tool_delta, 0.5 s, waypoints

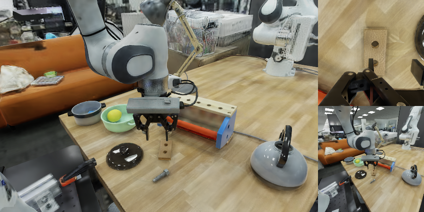R -25 393 506, 1 100 -1, -99 1 11, 61. Camera 446, -2 48 88, 100 5 0

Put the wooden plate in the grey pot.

R508477512500498499499
